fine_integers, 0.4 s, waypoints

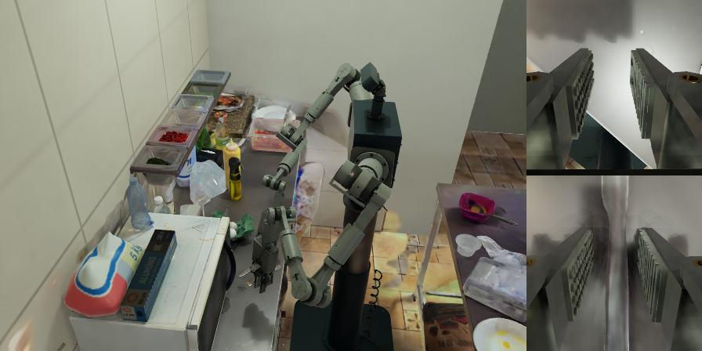R 354 152 20, 22 31 -93, 82 -58 1, 27. L 324 380 95, 10 10 -99, 71 -71 0, 23. Camera 146 1552 1404, 12 -82 -56, -99 -14 0
35368,15179,1991,-25967,-13455,-5126,2736,32444,38011,9489,-28450,-11771,-2051,2251

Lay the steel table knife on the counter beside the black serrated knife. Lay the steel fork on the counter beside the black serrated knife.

35342,15120,3788,-25925,-13472,-5160,2875,32444,38011,9489,-28450,-11771,-2051,2466
